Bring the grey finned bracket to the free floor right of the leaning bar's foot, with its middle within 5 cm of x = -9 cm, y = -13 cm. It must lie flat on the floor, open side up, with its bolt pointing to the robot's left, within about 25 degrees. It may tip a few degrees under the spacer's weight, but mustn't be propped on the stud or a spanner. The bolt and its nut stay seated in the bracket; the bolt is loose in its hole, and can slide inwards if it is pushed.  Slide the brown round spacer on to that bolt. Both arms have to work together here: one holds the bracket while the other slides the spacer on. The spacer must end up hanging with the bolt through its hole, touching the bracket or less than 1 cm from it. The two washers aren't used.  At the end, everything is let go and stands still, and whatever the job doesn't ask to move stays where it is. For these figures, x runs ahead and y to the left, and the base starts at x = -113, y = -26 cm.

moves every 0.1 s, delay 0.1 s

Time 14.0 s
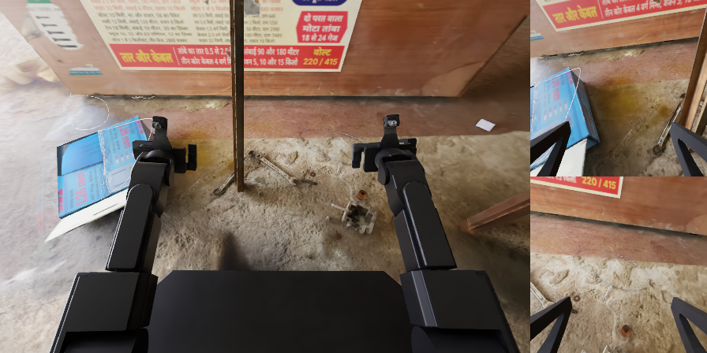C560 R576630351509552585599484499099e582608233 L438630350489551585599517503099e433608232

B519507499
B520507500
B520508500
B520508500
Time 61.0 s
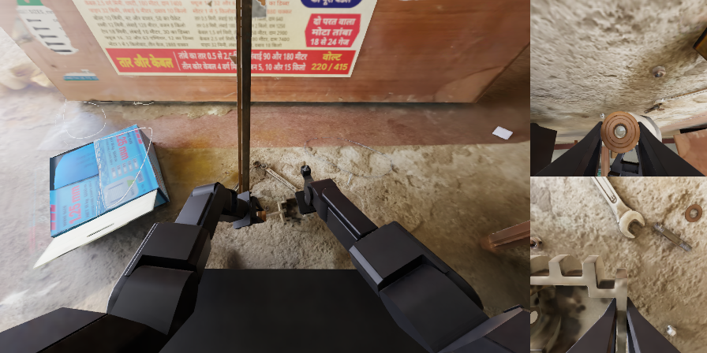C559 R532682328496598517597500523008e569603258 L495681319560579509493494600034e446605255

hold
hold
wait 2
L500501499501498498508
L502501499501497496500
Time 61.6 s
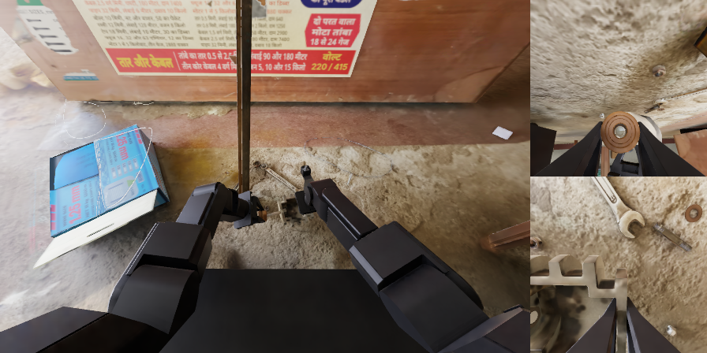C559 R532682328496598517597500523008e569603258 L495681319560579510493494600034e446605255

L504502496500495493500
L505502496500493490500
R500503498 L505504494499494491500
R500503497 L505505494499495494500
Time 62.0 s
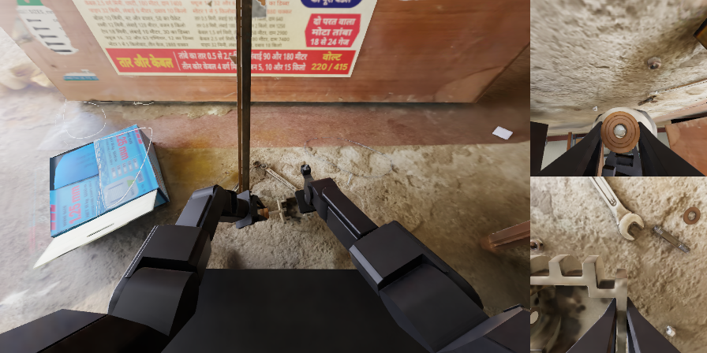C559 R531682329496598518597500523008e569603258 L497680320567572515486492599034e446605254

R500503497 L503504494499497496500
R501503497 L504503493499498496500
R500503498 L504504494499497497500
R500503498 L503504493498498498500
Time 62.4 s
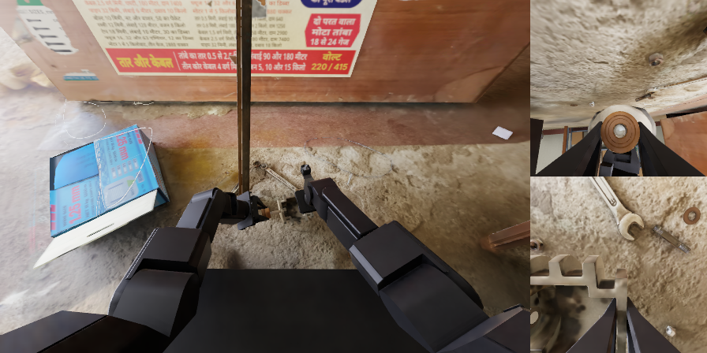C559 R531682329496598518597500523008e569603258 L498680321569570517484492598034e447605254

R501503497 L502504493
R501503497 L500504495
R501503498 L500503495
R500502499 L500503494
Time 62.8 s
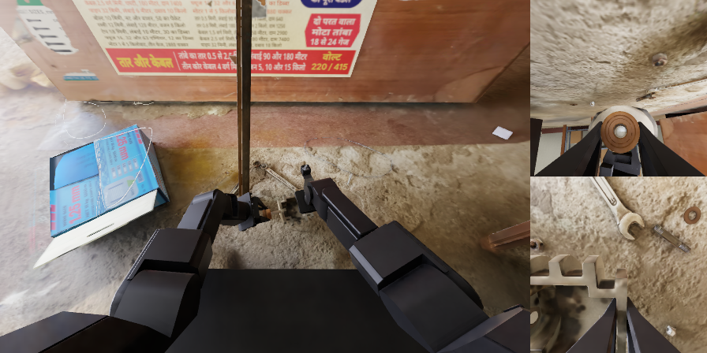C559 R531682328496598518597500523008e569603258 L499680320570570517483493598034e447605253

R500502499 L500502495
L499502497
L500502497
hold
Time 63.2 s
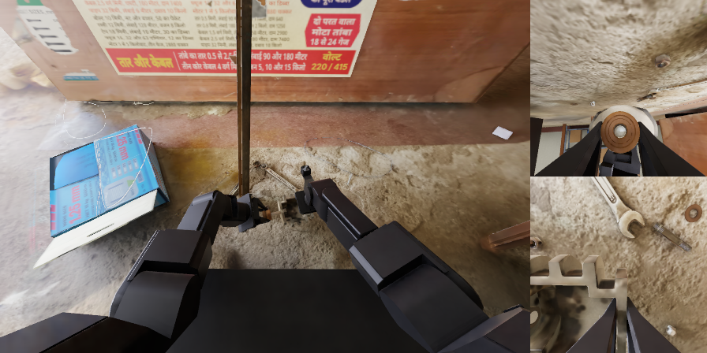C559 R532682328496598517597500523008e569603258 L499681319570569517483494598034e447605253

hold
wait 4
L500501500500500500520
L500501500500500500520
L499501500500500500513
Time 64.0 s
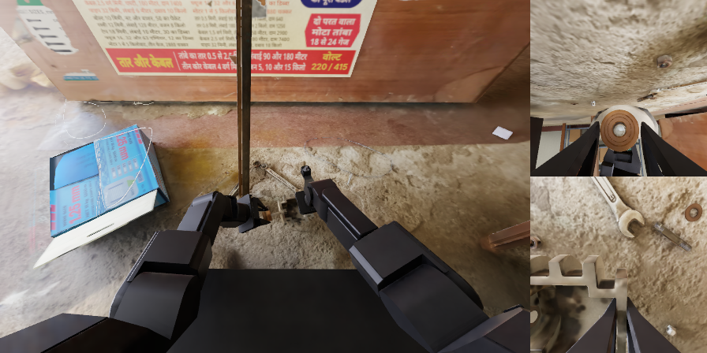C559 R532683328496598517597500523008e569603258 L499681319570569517482494598051e447606253

hold
hold
R499499502
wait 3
L494502499
L490503498501500499500
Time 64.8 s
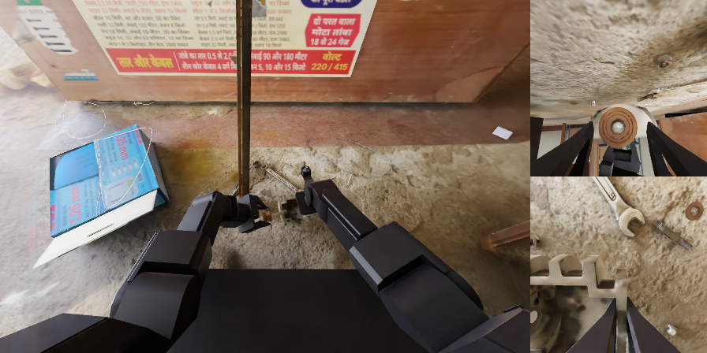C559 R532683327496598517597500523008e569603258 L499681319571569517482494598052e446606252

L484505495
L477508492
L481507492499500501500
L489504491
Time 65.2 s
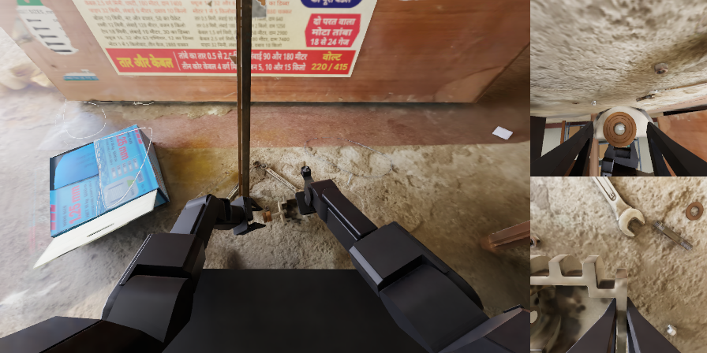C559 R532683327496598517597500523008e569603258 L493682317572567518481494598052e444606251

L493502491
L492502491
L492502496
L496500503502501500495
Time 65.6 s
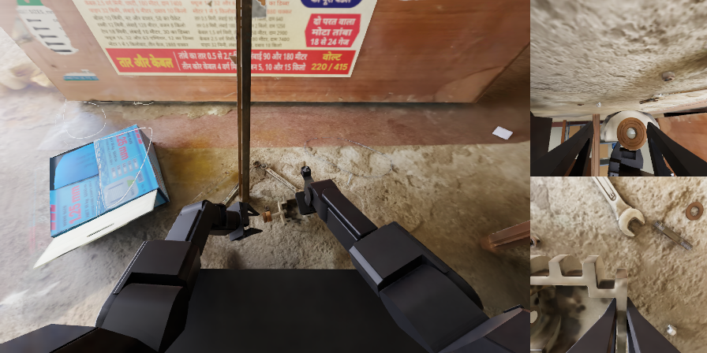C559 R532683327496598517597500523008e569603258 L492683313572567517481496598052e442606248

L499498508502501500495
L498500506e504500506
L499499508e504499508
L501498512
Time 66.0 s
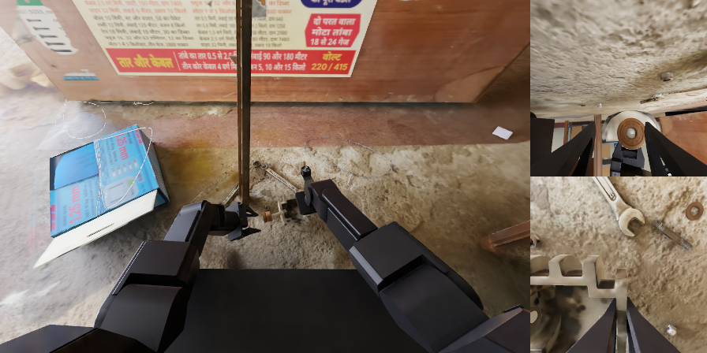C559 R532683328496598517597500523008e569603258 L490683314572567518482494598048e442606249

L504498509
L504499505
L503501502
L504501501
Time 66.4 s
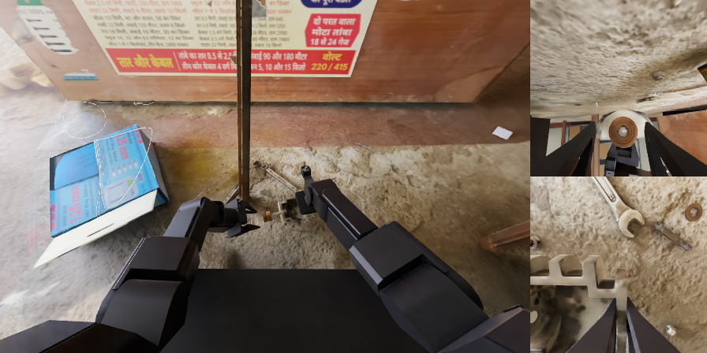C559 R532683328496598517597500523008e569603258 L491682316572567518481494598048e442606250

L503501501
L503500502
L502499503
L502499503
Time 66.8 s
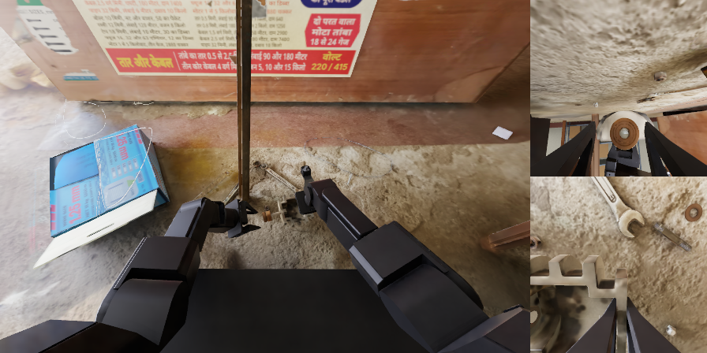C559 R532682328496598517597500523008e569603258 L491682316572567518481494598048e442606250

L501500501
hold
L500502499
hold
hold
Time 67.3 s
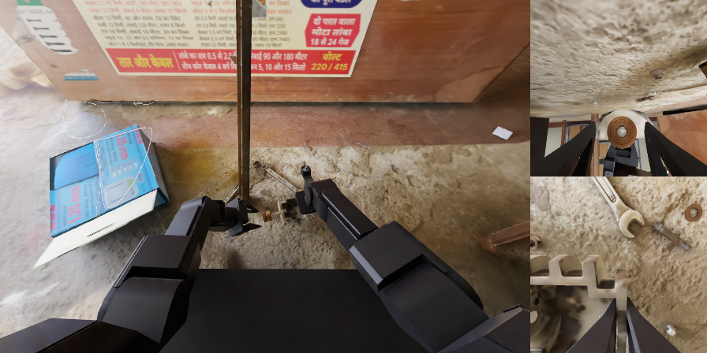C559 R532682328496598517597500523008e569603258 L491682316572567518481494598048e443606251

hold
hold
L501502501500500500474
L501503501500500500474
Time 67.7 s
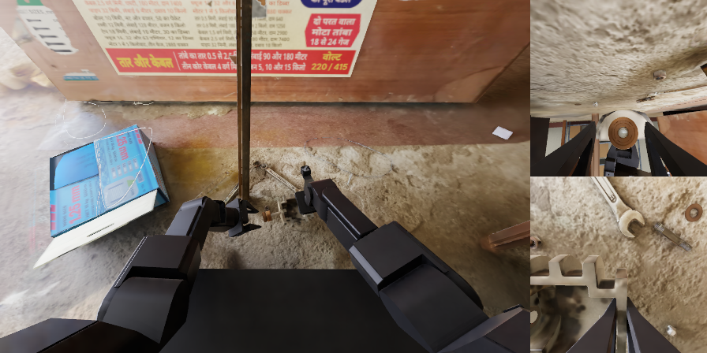C559 R532682328496598517597500523008e569603258 L491683317572567518481494598036e443606251

L501503500499500500486
L502502499
L505501500
L507500501
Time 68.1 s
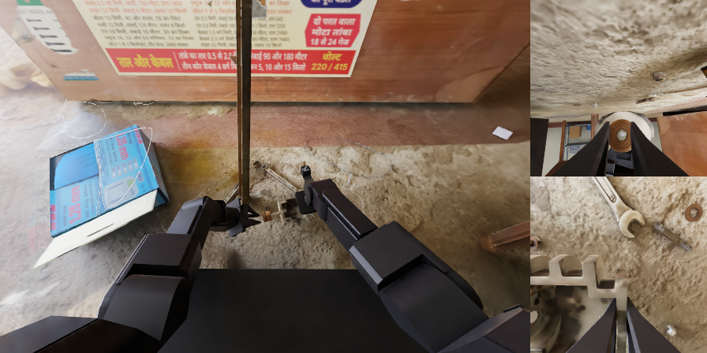C559 R532682328496598517597500523008e569603258 L492683317572567518481494598021e443605252

L512499503
L514498504
L511498503
L511498503
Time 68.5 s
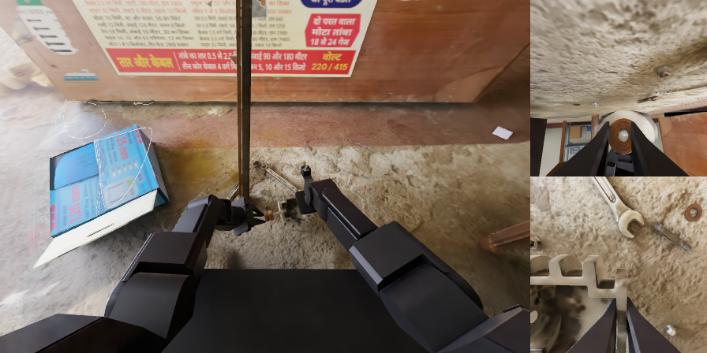C559 R532682328496598517597500523008e569603258 L497682317572567517482495598021e446605253

L508500503
L509499503
L508499502
L508499502
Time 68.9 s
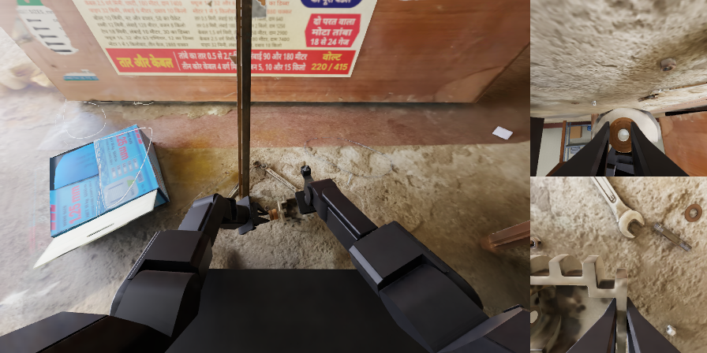C559 R532682328496598517597500523008e569603258 L500682318572567517482494598021e447605254

L507500503
L507499503
L506499502
L504500501
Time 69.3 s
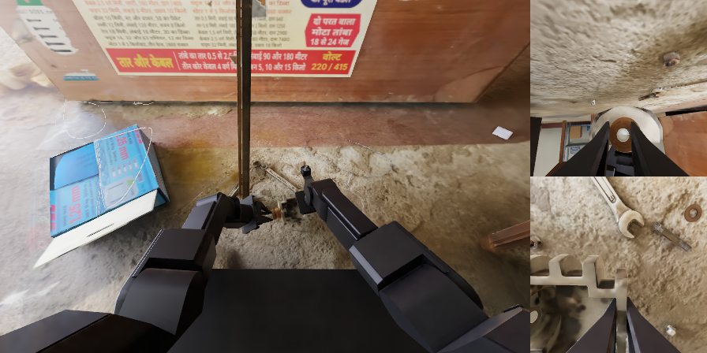C559 R532682328496598517597500523008e569603258 L501682319572567517482494598021e449605254

L504499501
L504499501
L504499501
L504499501
L504499501
L504499501
L504500501
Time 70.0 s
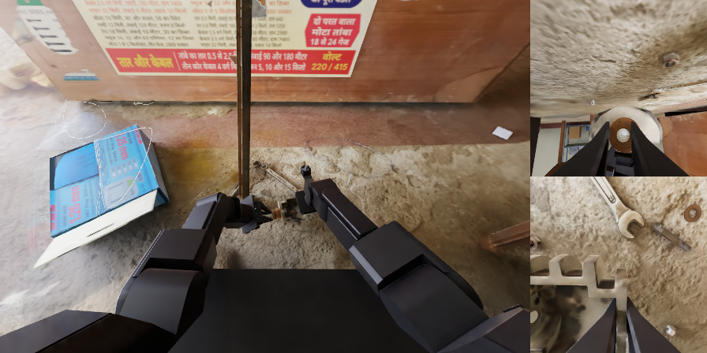C559 R532682328496598517597500523008e569603258 L501682319572568517482495598021e449605254

L503500501
L503499500
L502499500
L502499501
L502500500
L502500500
L502500500
L502500500
hold
L498497499
L494494498
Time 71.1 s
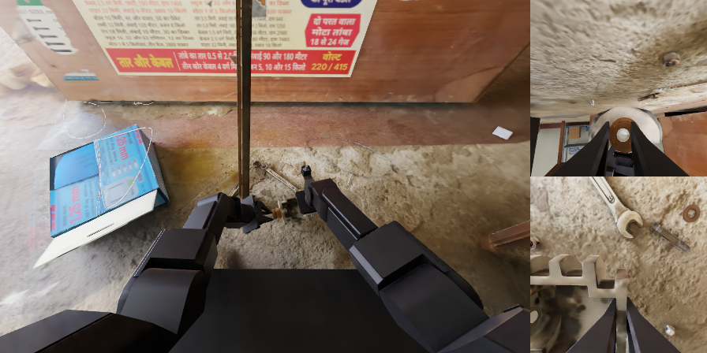C559 R532682328497598517597499523008e569603258 L502682319572568517482495598021e449606253

R500506499 L484487497501500500507
R500510499 L476482497502500501507
R501510498 L476489499502499501500
R501514497 L471492502502498503500
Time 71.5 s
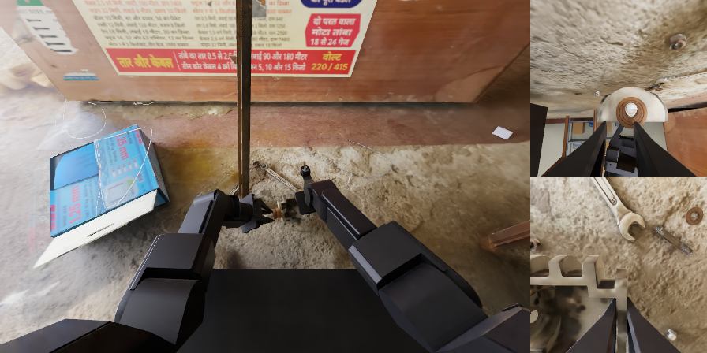C559 R531684328495598518597500524008e568603259 L502675317574565515484495599027e449607250

R504516500 L465494499501498504500
R507516499 L464495498501498504500
R508514498498501498493 L468499496500498504500
R507513498 L472500498501498503500
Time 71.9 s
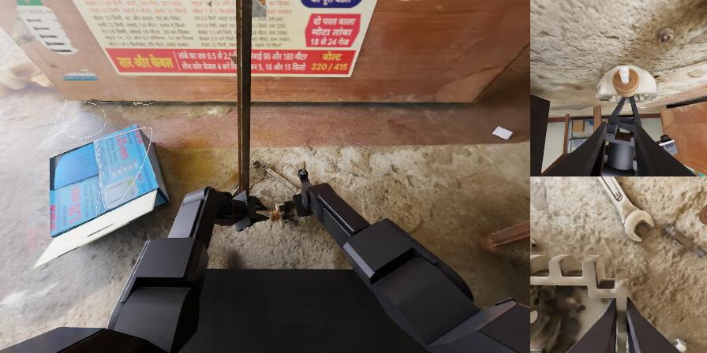C559 R530689328495598518597500524008e566602261 L497671317574565516483495598027e447607247

R505512499 L474500498501498503500
R505511499 L473502496500498504500
R505508499 L476503497500498503500
R506508498 L478505498500499503500
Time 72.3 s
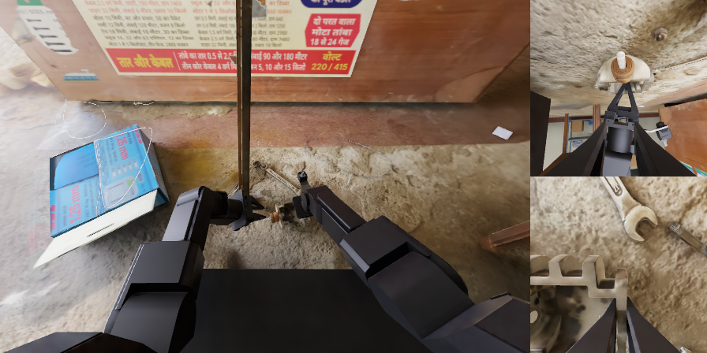C559 R530692328495598518597500524008e564601263 L496669317574565517483494598027e446608245

R506509499 L478506498499499504500
R505508499 L479506498499499504500
R505507499 L480506499500499503500
R506505500 L480505499500499503500
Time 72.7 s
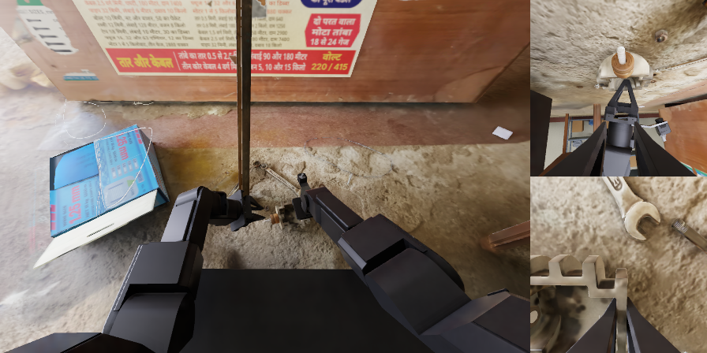C559 R530694328495598518597500524008e563601264 L494669316574566516483495598027e445608245

R506503500 L484505498500499503500e496501496
R506502500 L494503498
R506502500 L499503498
R505502500 L502501499
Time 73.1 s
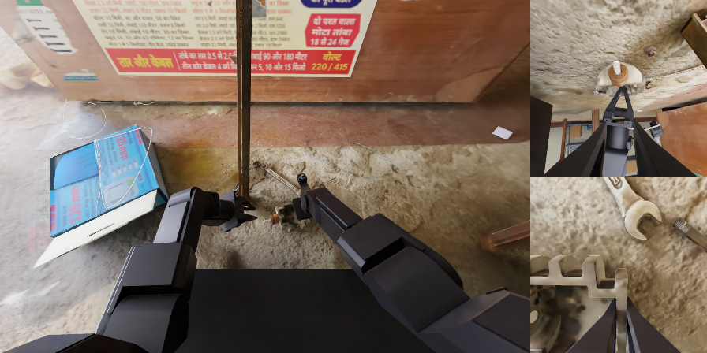C559 R530694328495598517597500524008e563601265 L489670316572567518482494598027e443608244

R505502500
R504502500
R503501500
R503501500
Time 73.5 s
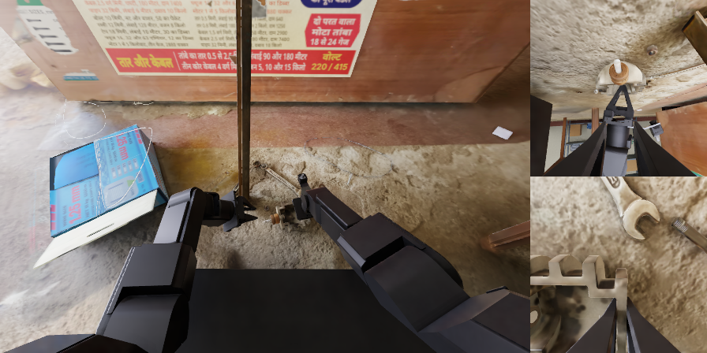C559 R531694328496598517597500524008e563601265 L489670316572567518482494598027e443608244

R502501500
R503501500
R502501500
R502501500
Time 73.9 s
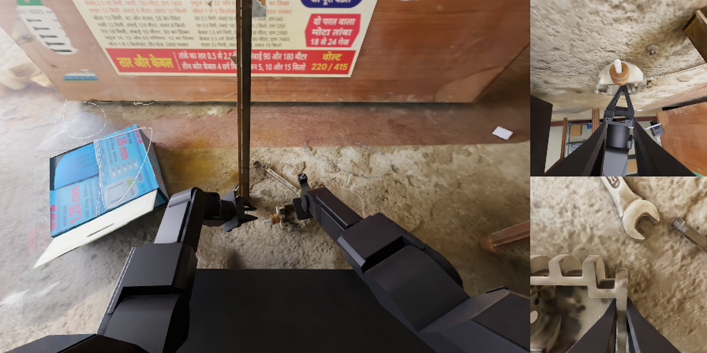C559 R531694328496598517597500524008e563601265 L490670316572567518482494598027e443608244

R502501500
R502502500
R502501500
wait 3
R500501500500500500523
R500501499500500500523
R500501499500500500518
R500504495
R500504494
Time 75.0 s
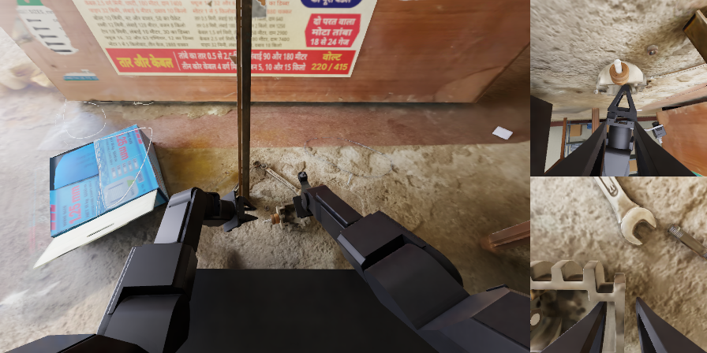C559 R531693329496598518597500524029e563600265 L490670316572567518482494598027e444608244

R500504495
R500502497
R500498497
R500494497
R502482498
R507472498
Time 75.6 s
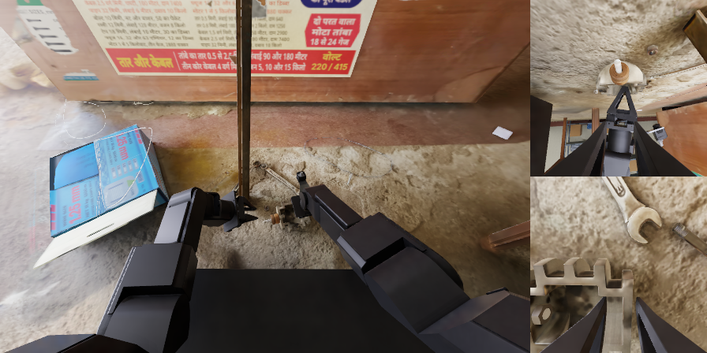C559 R529690328495599515597501523029e565601262 L490670316572567518482494598027e444608244

R507463501
R504457503503499500500
R501463505504499500500
R501473505504499500500
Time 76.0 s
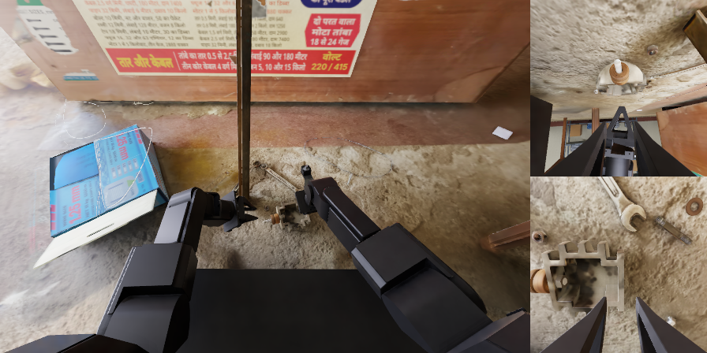C559 R531676327495599516597501523029e570603256 L490670316572567518482494598027e444608244

R503489501
R505498499
R507502497
R507502498
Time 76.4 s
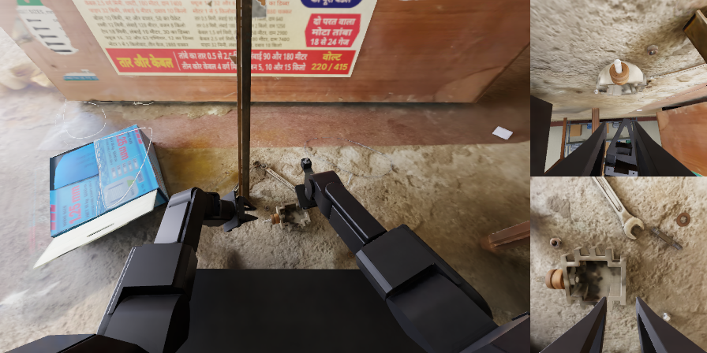C559 R530672328494598517597502523029e571603255 L490670316572567518482494598027e444608244

R507503498
R506503498
R505502498
R502502499
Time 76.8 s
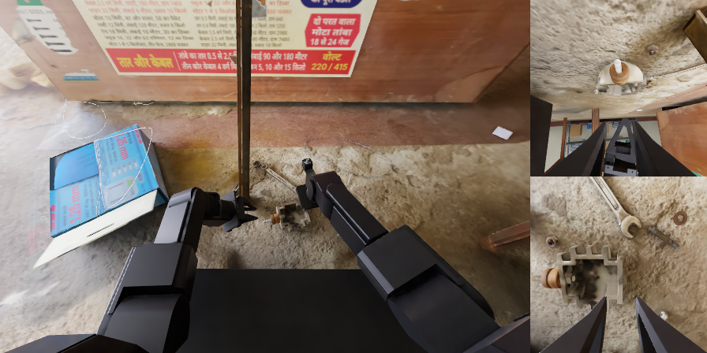C559 R532673327495598517597500523029e572603255 L490670316572567518482494598027e444608244

hold
hold
hold
hold
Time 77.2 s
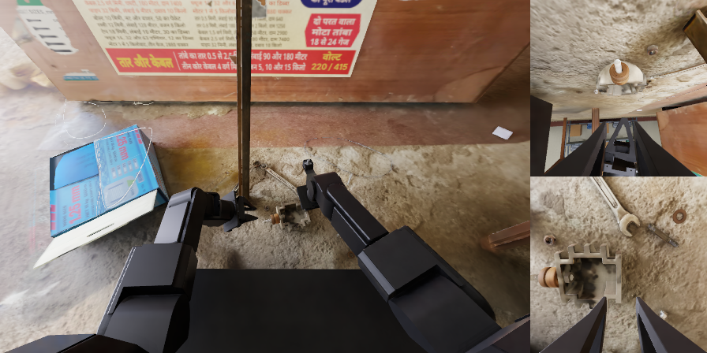C559 R532673327496598517597500523029e572604255 L490670316572567518482494598027e444608244

hold
hold
hold
hold
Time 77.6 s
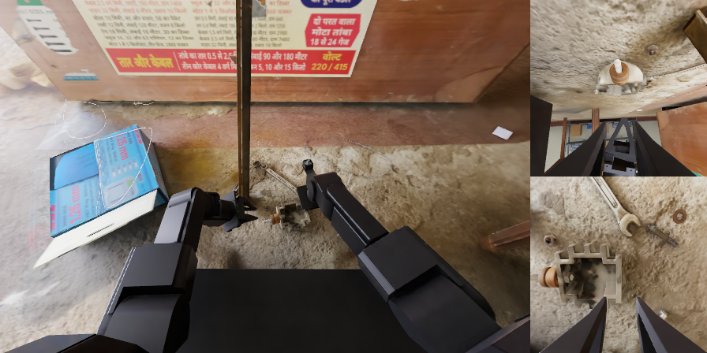C559 R532673327496598517597500523029e572604255 L490670316572567518482494598027e444608244

hold
hold
hold
hold
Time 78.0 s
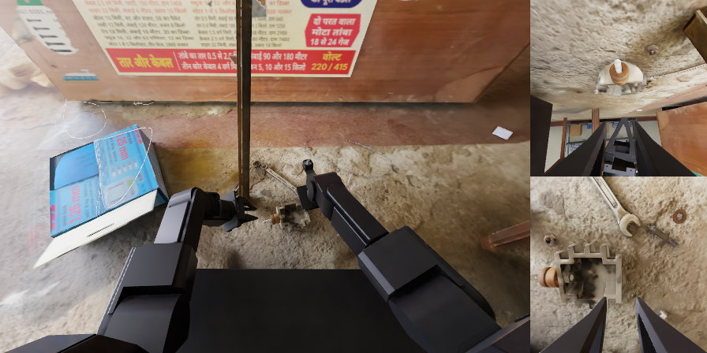C559 R532673327496598517597500523029e572604255 L490670316572567518482494598027e444608244

done
